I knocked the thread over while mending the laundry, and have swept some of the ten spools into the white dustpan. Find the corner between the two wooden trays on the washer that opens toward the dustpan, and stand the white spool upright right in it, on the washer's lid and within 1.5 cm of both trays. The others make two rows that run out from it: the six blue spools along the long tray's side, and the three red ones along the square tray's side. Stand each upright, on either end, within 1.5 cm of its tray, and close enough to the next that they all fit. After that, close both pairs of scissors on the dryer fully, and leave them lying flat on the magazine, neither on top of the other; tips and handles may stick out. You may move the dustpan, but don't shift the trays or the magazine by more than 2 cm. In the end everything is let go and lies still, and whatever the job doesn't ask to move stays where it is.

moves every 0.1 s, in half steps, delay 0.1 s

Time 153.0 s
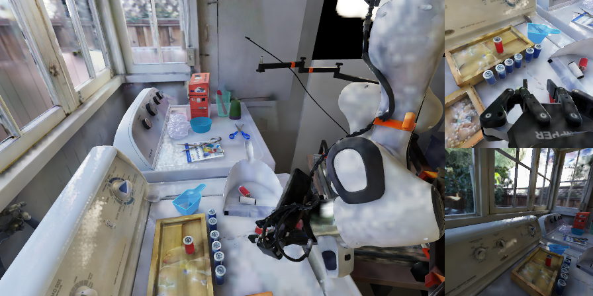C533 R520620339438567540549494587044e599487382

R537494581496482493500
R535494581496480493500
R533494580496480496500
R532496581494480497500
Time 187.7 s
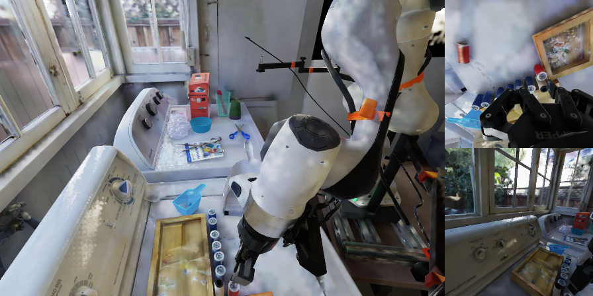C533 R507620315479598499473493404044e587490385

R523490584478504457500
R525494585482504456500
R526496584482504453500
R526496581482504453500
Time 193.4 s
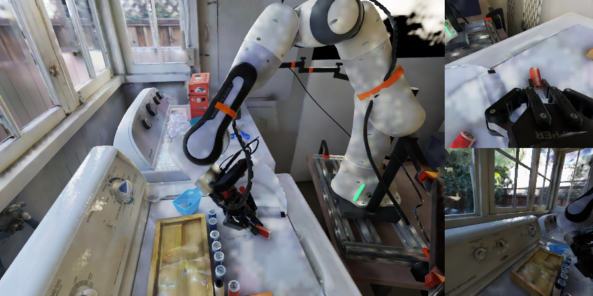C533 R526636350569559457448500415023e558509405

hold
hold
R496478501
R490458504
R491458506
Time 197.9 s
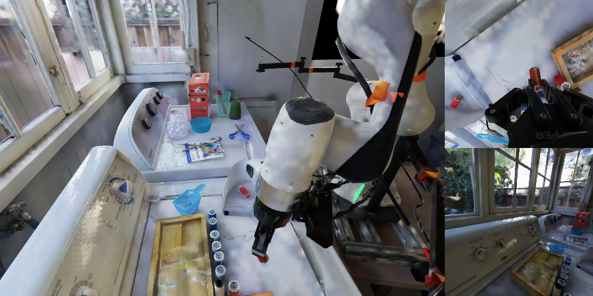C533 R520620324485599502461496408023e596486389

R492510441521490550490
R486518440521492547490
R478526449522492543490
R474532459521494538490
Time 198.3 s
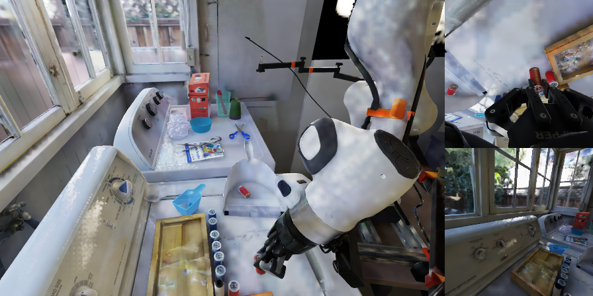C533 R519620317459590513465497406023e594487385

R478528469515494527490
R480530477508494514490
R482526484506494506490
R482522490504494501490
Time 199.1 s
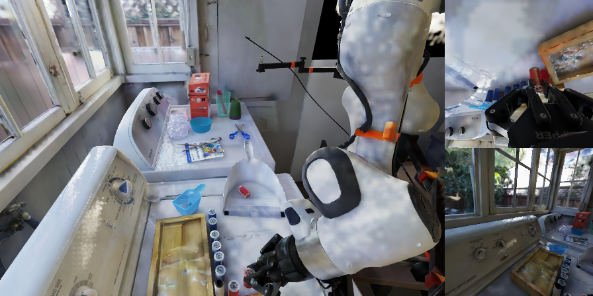C533 R513626313447583519465499406023e585493379

R496516490503494503490
R499516490504494501490
R502512490503494500490
R503508492503494500490
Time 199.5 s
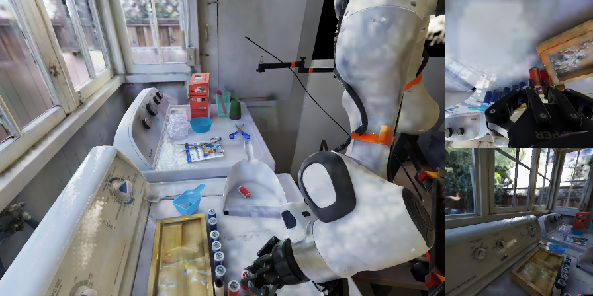C533 R512628313447583519465499406023e584494378

R503506492503494500490
R504504493504494501490
R506504494504492501490
R506504494503494500490
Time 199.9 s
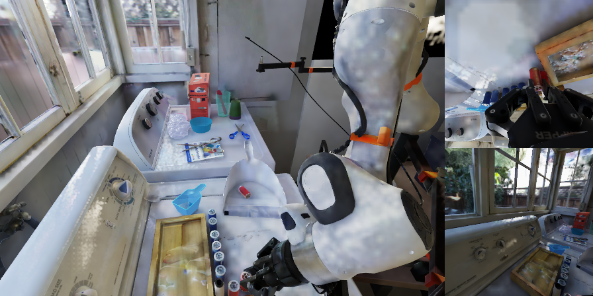C533 R512628312447582519465499406023e583494378

R503502497
hold
hold
hold
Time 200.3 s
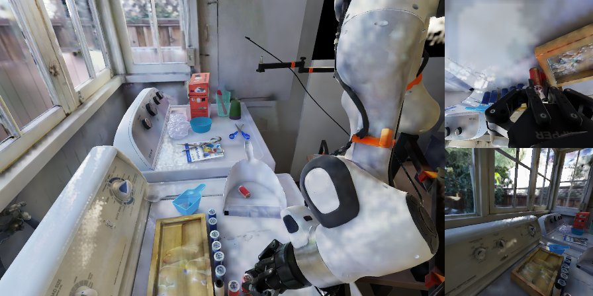C533 R512629312446582519466500406023e583494377

hold
hold
hold
hold
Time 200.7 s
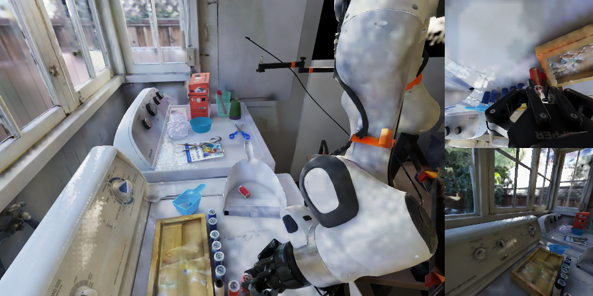C533 R512629312446582519467501406023e583494377

R501506499
R501512496
R501512496
R501512496
R501508496499500501514
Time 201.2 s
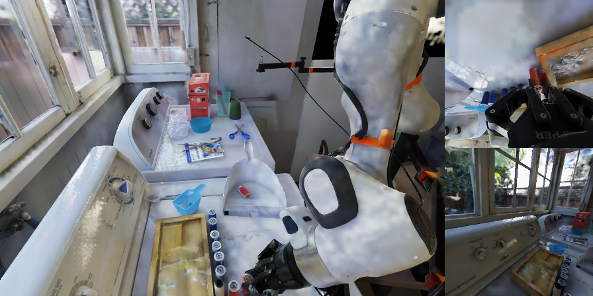C533 R512629312446582519468501405023e583495377

R500506497
R500504497
R500504497497502500496
R501504496497502500489
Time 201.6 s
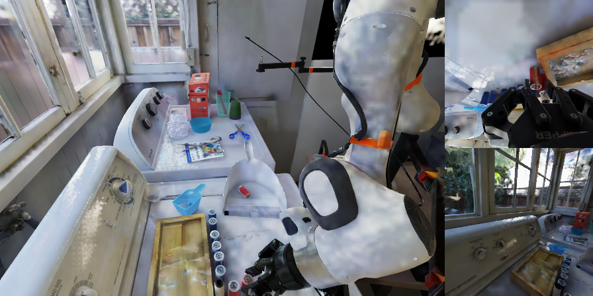C533 R512630312446582519468502405036e583495377

R501502496497502500490
R501502496
hold
hold
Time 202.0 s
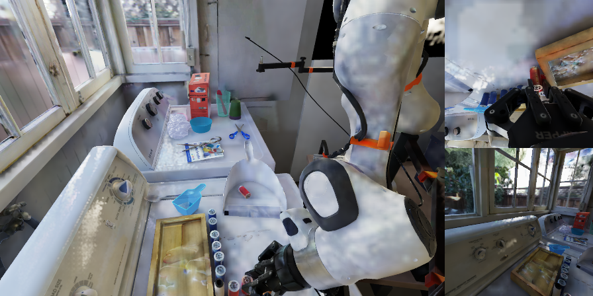C533 R513630311446582519468501405026e583495377

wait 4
R503496500
R503494500
R506486500
R508478500
R514464497
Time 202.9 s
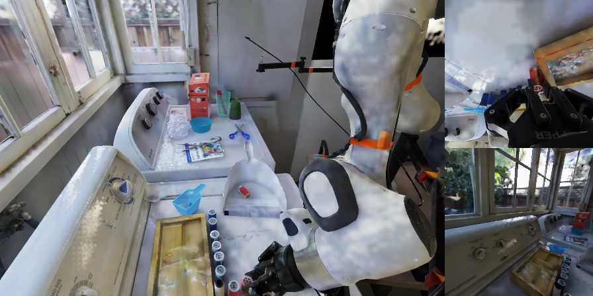C533 R512630311446582519468500405026e583495377

R520450497
R525444503513490496500
R528442512527478493500
R528448529537470489518
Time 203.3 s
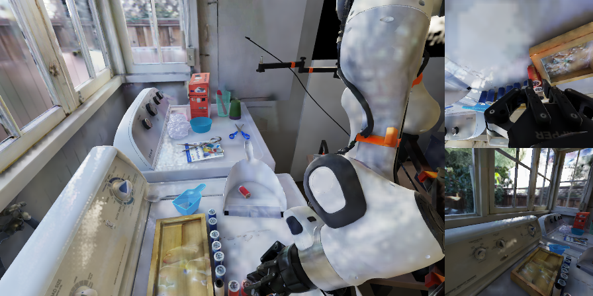C533 R513626308446582517470501405026e585494377

R529456541543466489518
R528464551545464486515
R529468558547464485507
R529472564547464485500
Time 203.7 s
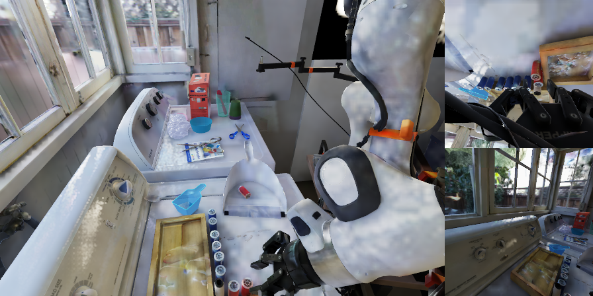C533 R516622310447582522488518402044e588492378

R529474567545464483500
R528476571547464482500
R526478572545466481500
R526480575545466481500
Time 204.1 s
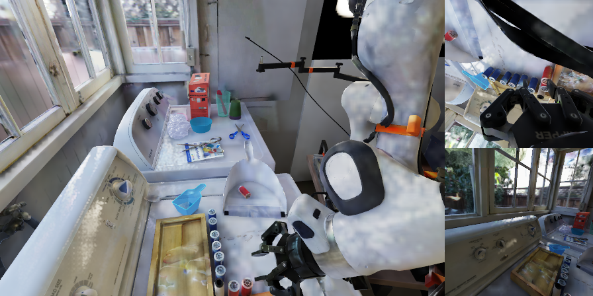C533 R518620316448581528508537408044e591490379

R526480575545466481500
R526482578544466479500
R526484578545466478500
R526484581545466478500
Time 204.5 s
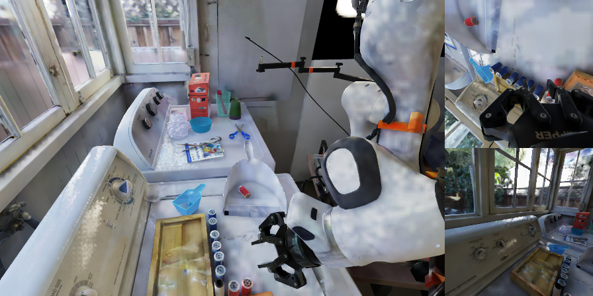C533 R519620323450579535528553420044e592489381

R526484581544466476500
R526486581544466476500
R526486581544466476500
R525486582543466475500
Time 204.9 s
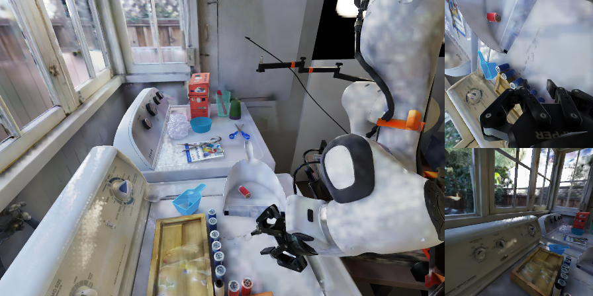C533 R521621332451577541547563438044e594488382

R523486581544466474500
R522486582544468474500
R522488582543468472500
R522490582543468472500
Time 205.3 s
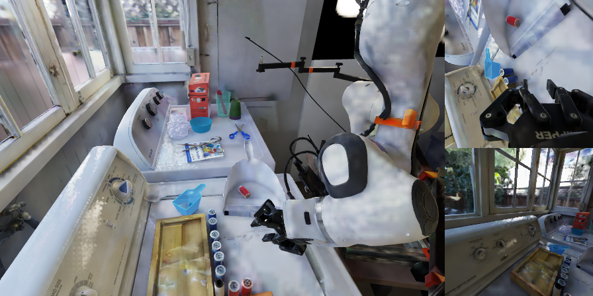C533 R522622340452575546564566460044e595487383

R522490582543468472500
R519490582541468471500
R516490582541468471500
R513490582541468471500
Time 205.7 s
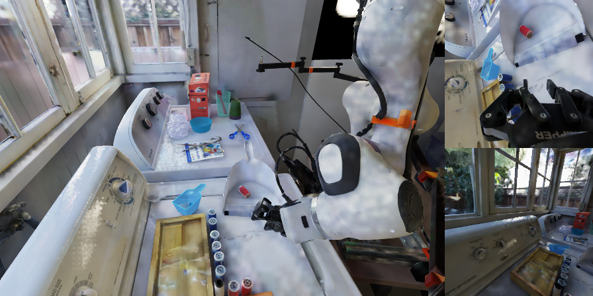C533 R524624349455573552578561483044e595487384

R511490582541468471500
R509492581541468471500
R508492579541468471500
R506494578540468469500
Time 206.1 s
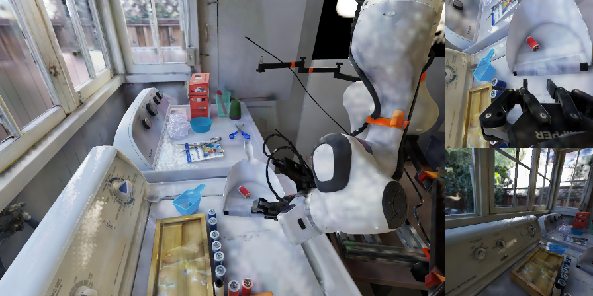C533 R526625358457570557587549506044e595487385

R505498576540470469500
R504500575540470466500
R502502571538472468500
R502502554531478475500
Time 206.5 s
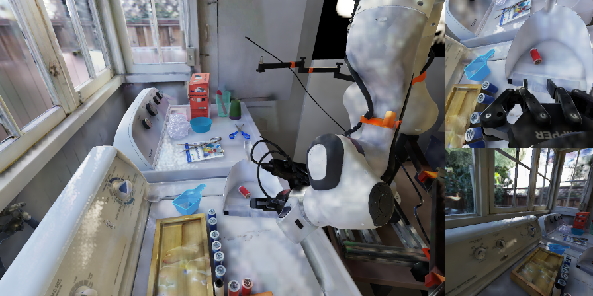C533 R526627367458566562591533527044e594487385

R502504548528482478500
R501504544526484478500
R500502542524484479500
R500502540521486482500
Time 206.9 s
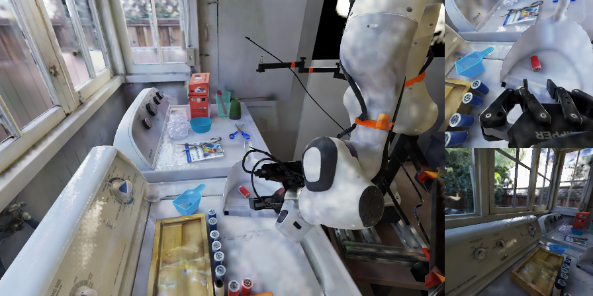C533 R526628372459563566590519539044e592488385

R498500535520488483500
R500500534520488483500
R498500533520488483500
R498500533520490483500
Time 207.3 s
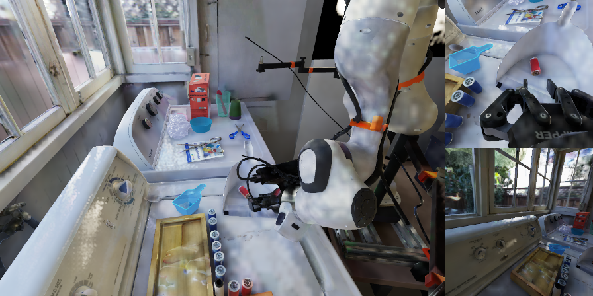C533 R525630375459562567589509545044e590489385

R498498527517492489500
R498496521514496492500
R498494516511498494500
R497492514509498494500
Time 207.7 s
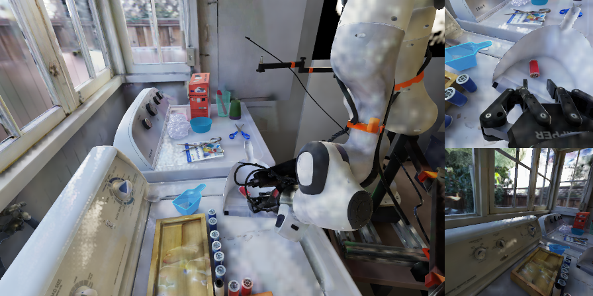C533 R525631377460560569587503549044e588489385

R496490513507500496500
R496490513507500499500
R498490510
R500494506
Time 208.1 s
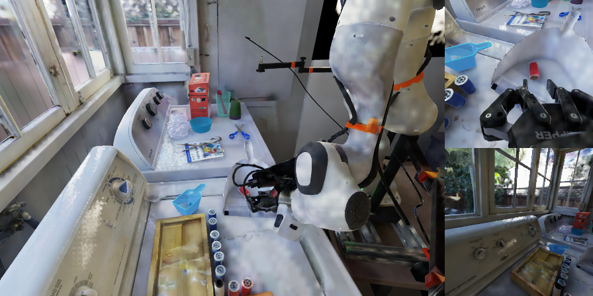C533 R525630378460559570587501549044e588490385

hold
hold
hold
hold
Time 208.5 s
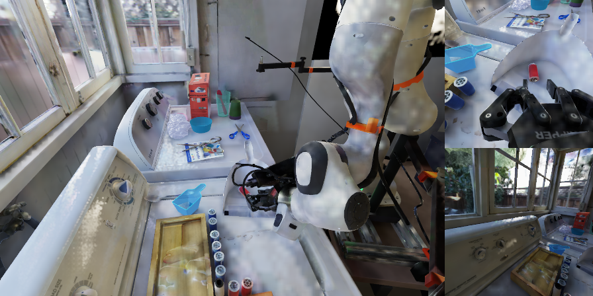C533 R525630379460558571587500549044e588490385

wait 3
R493514518
R484526532
R483528534
R484532532
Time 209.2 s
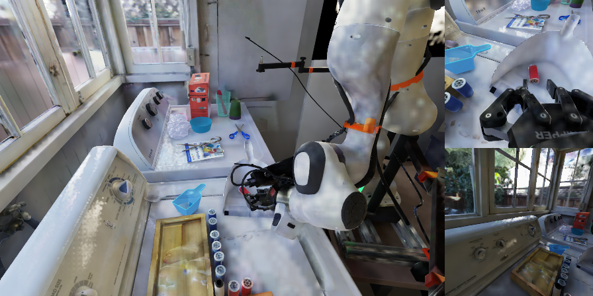C533 R524631381460558571587499549044e587490385

R484532527
R486530517
R487528513493500501500
R490526507493500501500
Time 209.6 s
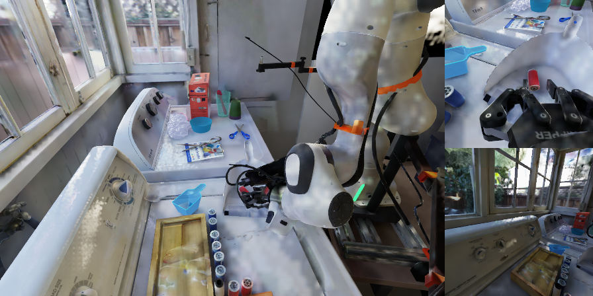C533 R522633386461557573587498549044e583492386

R493522504493500501500
R494518500491500503500
R496516496491500503500
R496514496491500503500
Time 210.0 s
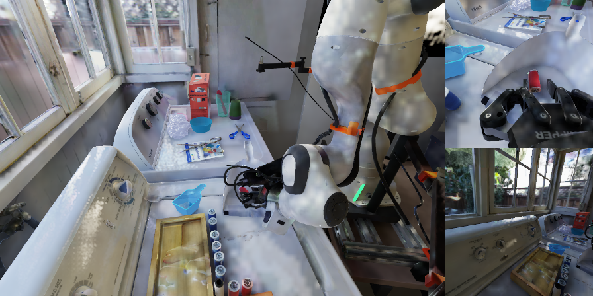C533 R521635387461557573587497549044e582492386

R497512497491500503500
R497512497491500503500
R499510499
R503506500497500500460
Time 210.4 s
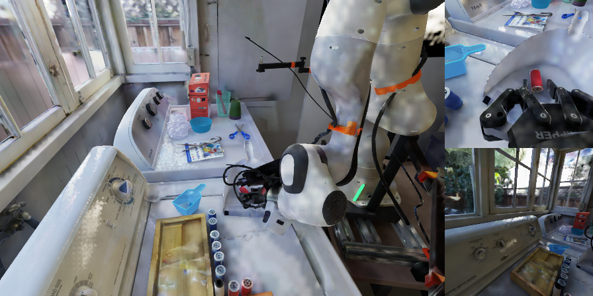C533 R520636387461558571587499549044e582492386

R504504499499500501460
R504500499500498500460
R503500500500498500468
R503498500500498500477
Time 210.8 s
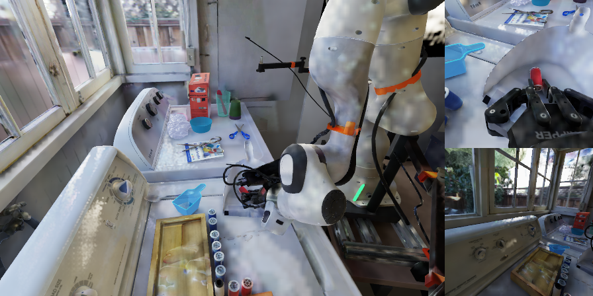C533 R520637387461559570587500549024e581493387

R503498500500500500477
R503498500500500500477
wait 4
R506478494
R509456489
R507456490
